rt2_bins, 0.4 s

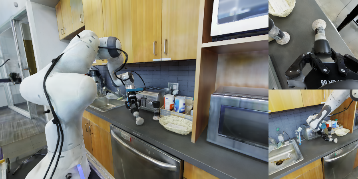R 558 170 66, -28 -47 -84, -86 52 0, 54. Camera -118 -436 421, 73 66 -18, 66 -75 -3

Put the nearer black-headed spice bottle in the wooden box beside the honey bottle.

0 135 111 151 166 103 101 215
